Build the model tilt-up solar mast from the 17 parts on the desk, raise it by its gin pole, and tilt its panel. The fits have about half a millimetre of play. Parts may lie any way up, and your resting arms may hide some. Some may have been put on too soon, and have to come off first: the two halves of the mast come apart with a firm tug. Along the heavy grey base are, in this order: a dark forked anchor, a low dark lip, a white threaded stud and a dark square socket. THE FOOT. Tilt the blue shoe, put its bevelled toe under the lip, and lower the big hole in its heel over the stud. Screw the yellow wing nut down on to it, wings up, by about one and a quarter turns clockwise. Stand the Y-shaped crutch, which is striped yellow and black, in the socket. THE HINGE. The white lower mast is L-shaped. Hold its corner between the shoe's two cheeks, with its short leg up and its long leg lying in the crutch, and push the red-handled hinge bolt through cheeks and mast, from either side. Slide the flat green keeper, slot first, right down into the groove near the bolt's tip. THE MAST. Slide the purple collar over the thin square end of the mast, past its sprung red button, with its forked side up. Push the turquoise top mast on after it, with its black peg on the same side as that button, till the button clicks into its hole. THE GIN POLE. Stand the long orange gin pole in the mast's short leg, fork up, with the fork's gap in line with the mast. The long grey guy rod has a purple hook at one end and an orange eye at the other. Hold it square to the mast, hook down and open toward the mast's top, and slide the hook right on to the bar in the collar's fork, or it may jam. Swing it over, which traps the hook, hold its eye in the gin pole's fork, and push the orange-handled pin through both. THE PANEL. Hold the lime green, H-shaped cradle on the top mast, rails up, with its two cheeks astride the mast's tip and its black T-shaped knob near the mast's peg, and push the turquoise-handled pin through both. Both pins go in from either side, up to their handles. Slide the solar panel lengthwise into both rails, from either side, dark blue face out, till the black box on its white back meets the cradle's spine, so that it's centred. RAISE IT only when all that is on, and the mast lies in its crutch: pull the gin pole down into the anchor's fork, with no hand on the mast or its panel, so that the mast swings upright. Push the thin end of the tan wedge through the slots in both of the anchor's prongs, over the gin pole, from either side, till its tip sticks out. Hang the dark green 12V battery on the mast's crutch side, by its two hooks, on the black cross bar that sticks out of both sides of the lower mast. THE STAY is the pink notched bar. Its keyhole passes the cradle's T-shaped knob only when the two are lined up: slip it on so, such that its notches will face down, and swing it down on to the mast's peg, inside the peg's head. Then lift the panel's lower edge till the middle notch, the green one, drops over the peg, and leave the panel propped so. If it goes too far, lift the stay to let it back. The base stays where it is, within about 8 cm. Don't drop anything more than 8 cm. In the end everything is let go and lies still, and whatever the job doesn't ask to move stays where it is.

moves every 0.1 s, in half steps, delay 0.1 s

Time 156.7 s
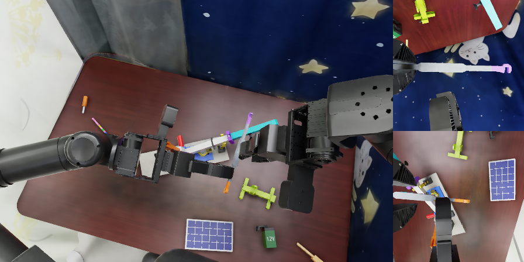C569 R530668297467594511407466515024e583582228 L523682289595530488525409467008e383656276

R508514498495512497500 L512516484486494502494
R504506499 L504506491e504514499
L501498498e501510498
hold
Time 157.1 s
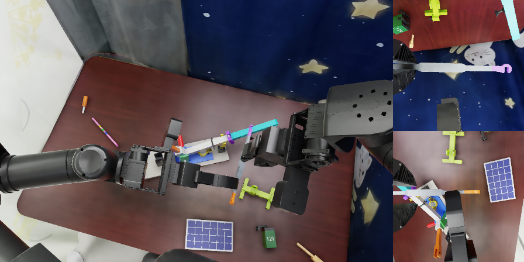C569 R532670297469595510408468524024e581580228 L525685285595530489527406477008e383659276

hold
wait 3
R496520501
R492540502500498500500
R488552501
